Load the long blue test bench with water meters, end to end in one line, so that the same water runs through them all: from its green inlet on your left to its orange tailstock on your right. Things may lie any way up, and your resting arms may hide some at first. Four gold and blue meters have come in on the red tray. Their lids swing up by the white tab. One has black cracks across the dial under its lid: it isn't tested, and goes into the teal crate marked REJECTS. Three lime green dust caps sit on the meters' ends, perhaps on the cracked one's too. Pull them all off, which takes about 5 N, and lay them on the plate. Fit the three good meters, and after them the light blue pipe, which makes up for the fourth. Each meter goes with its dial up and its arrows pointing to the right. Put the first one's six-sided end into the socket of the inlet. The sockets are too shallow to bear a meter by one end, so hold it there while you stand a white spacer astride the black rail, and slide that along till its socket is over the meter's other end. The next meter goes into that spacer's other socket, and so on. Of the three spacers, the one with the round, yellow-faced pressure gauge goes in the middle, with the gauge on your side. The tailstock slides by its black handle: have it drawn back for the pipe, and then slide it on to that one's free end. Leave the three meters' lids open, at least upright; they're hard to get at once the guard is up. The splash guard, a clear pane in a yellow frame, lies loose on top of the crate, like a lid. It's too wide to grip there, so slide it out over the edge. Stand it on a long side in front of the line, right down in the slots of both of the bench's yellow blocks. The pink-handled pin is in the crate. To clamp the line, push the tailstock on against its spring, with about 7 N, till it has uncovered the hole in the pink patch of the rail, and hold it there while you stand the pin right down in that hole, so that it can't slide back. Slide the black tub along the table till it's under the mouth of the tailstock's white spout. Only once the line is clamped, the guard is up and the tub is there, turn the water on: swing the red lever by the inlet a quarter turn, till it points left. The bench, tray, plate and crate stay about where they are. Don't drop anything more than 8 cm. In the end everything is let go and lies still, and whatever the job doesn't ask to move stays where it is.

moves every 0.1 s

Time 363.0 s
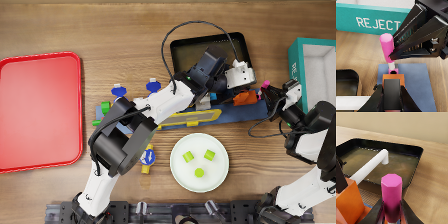C572 R573706338449521583586503552015 L558699333586550510512500401014

R499506500
R498506500
R497508499498499501490
R498508500
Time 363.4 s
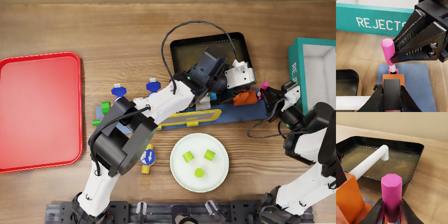C572 R572708338449521583585504552015 L558699333586550510512500401014

R498506500
R499504501
hold
hold
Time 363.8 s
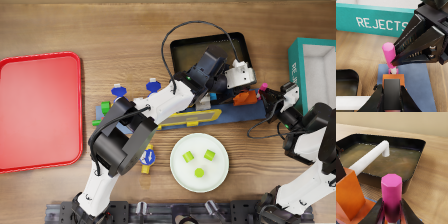C572 R572709337448522583585505552015 L558699333586550510512500401014

R499499502
R499499502
R500499502
R500499502
R500499502
R500499502
R500499502
R500498502
R500498502
R500498502
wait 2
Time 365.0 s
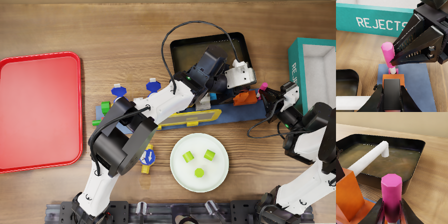C572 R572709338448522583585505552015 L558699333586550510512500401014

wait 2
R501502500
R501504500
R501506500
R500508499
R500509499
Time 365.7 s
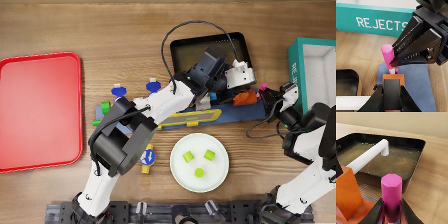C572 R572710338448521583585504552015 L558699333586550510512500401014

R500510498500501500490
R500509498
R500512497500501500490
R500515497499502499490
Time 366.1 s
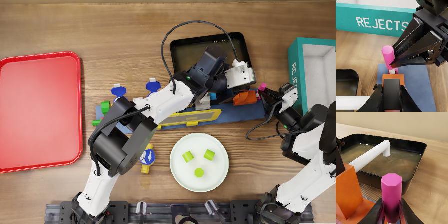C572 R572710338447518583584500554015 L558699333586550510512500401014

R500516497
R501516498496503500490
R501516498495504501490
R501516498495504501490
